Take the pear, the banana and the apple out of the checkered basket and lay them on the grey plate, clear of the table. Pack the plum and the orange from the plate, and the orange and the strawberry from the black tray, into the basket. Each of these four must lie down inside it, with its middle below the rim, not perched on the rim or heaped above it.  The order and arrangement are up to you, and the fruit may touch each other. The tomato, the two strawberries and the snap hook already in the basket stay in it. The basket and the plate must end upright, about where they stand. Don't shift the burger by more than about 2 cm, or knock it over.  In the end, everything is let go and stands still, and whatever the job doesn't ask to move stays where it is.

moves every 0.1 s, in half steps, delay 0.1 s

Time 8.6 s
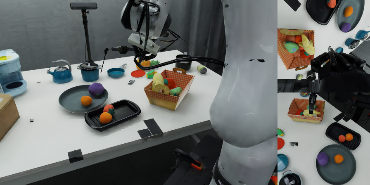C530 R503598498475591532412465532000e539484377

R494496492
R496498492
R498498493
R500500494
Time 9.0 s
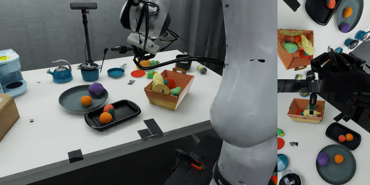C530 R502598497475591532412464531000e539484377

R502502494
R501502496
hold
hold
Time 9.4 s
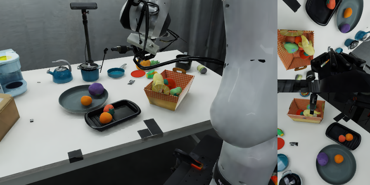C530 R502598497475591532412464531000e539484377

hold
R515490493499494502540
R529480489499486502540
R562490486502466505540
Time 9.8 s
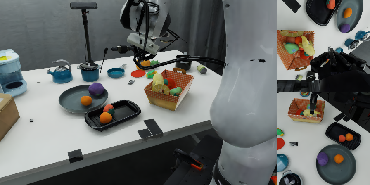C530 R502598496474591532412464532008e540484377

R589502487504448508540
R610524489504430512540
R615540493506420515540
R619554499505416517539
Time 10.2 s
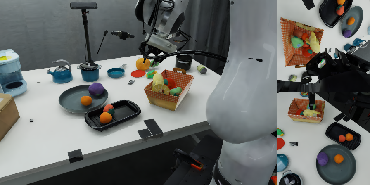C530 R515599493465591524408462511044e546482377

R619564510507416517530
R578554525506440513521
R537542534507464509512
R498530537507482505500
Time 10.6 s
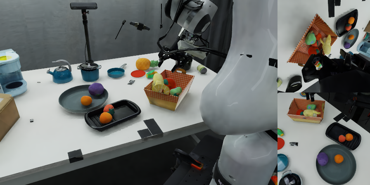C530 R534605489453588509413455479078e554484383

R476518534508490503500
R479512531506492502500
R490510530506494502500
R500510525
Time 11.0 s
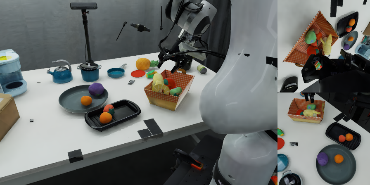C530 R532606491452587507415455474079e555486386

R504512518
R505508510
R502504505
hold
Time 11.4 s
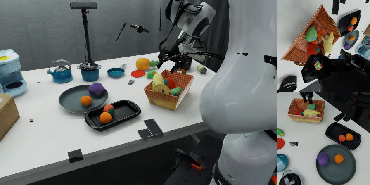C530 R533608494451587508415455472079e555488388

R499494497
R498494495
R499496496
R500496494
R500496494
R500496494
R500496494
R500496494
R500496494
R500496494
R500498494
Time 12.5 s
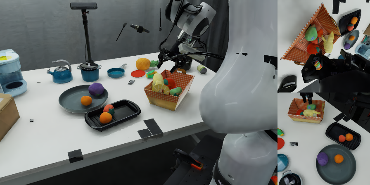C530 R533608495451587508415455472079e555489388

R500500494
R500500494
R501500496
hold
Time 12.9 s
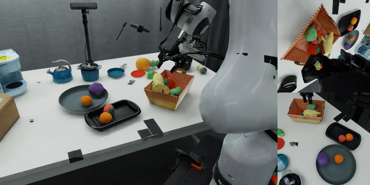C530 R533608494451587508415455472079e555488388

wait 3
R487532512498498499500
R475564523494496500500
R466584526494496500500
R460596531
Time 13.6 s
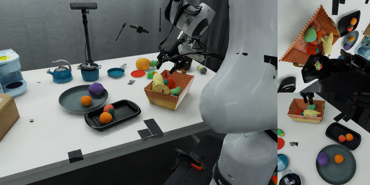C530 R531610493451587506416454472079e554489389

R465586534
R473570535
R481556538
R483546536507500498500
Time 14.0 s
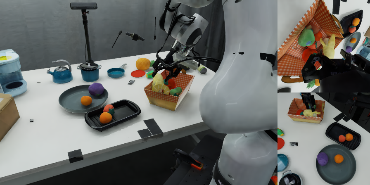C530 R526620493450587502416452473079e553494394

R489534532508500496500
R495526528508500496500
R498518523507500498500
R500512519507500498500
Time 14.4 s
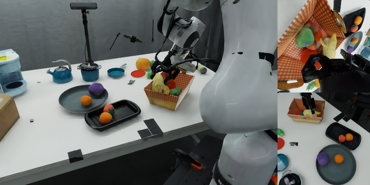C530 R524623493450587503416453473079e552496396

R502512518505498498500
R502512518505498498500
R502512518505498498460
R502512518505498498460
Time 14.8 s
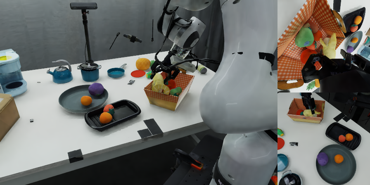C530 R524623494450587503416452474077e552496396

R502512518505498498460
R502512518505498498460
R501512515505498498460
R499512515505498498460
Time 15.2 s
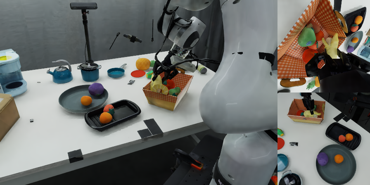C530 R525623494450587504416453473047e552496396

R500512513503500497460
R499510510503500499460
R499508508
R501506504
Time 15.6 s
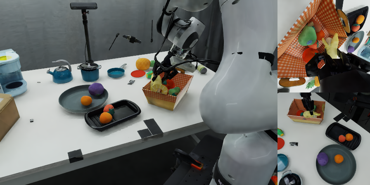C530 R524624495451587505416454471047e552497397

R503506503
R502504501
R503504499
R503504499
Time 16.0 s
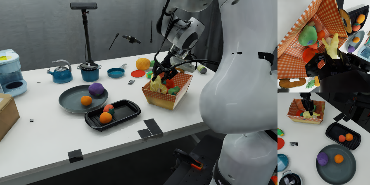C530 R524624496451587505416454471046e551497397

R503502499
R503502499
R503502499
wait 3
R508482494
R514462490
R523412500
R531364509
R523372502
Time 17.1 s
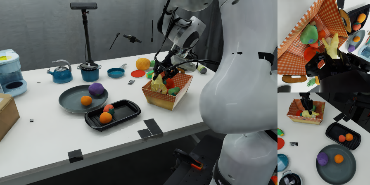C530 R526621498451587507415455471046e552496396

R511398487493500502490
R504438472491500501490
R500468464489500501490
R500482464487500500490
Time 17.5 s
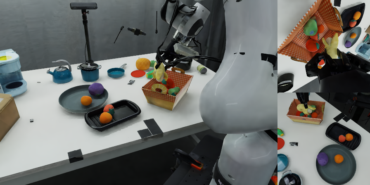C530 R528609502451587510416456470046e553493393

R500482462487500500490
R502480469491500501490
R502480477
R503484484
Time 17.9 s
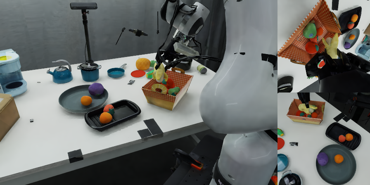C530 R528609499451587505416455471046e553492392

R501490490
R502498494
hold
R501504503
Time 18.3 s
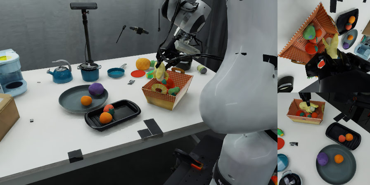C530 R528606497451587505416454472046e554490390

R501504504
R500502506
R500502506
R500502506
R500502506
R500502506
R498502506
R498502506
R498502506
R498502506
R498502506
R498502506
R500502506
R500502506
R501504504
R501504504
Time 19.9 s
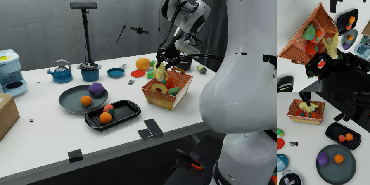C530 R528606497451587505416454472046e554490390

R501504503
hold
hold
hold
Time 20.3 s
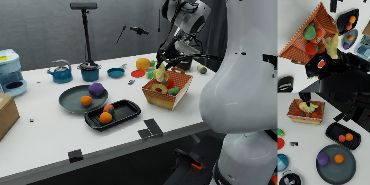C530 R529607497451587505416454472046e554491391

hold
R485482499499494496490
R472466496498488493490
R425454489496472486490
R383446478495458479490
R345450472493444470490
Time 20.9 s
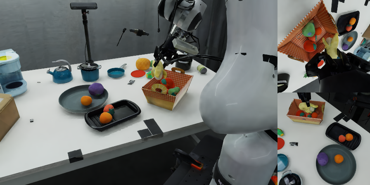C530 R524604498454589502417458463046e552491391

R325458469494432462490
R321472472497424454490
R328488478501420449490
R335500487506418447490
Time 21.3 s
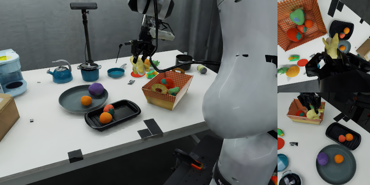C530 R497597493473596489431473433046e542493390

R344506492511418449490
R346508498518418449490
R350506499523418453490
R348508500528416455490
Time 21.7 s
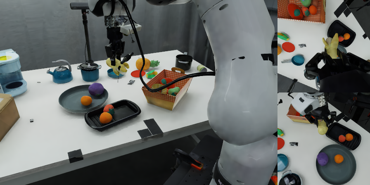C530 R471597490502600492462494408046e527503392

R346508499533416459490
R343516496537418462490
R338522497541420468490
R334540502545424475490
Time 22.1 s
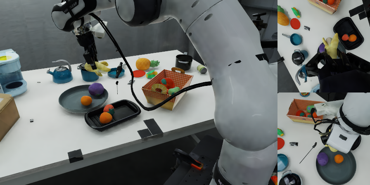C530 R447599487520597514505514401046e512513389

R335556504545426480490
R356586507543434485490
R374612509542440489490
R413626519534454493490
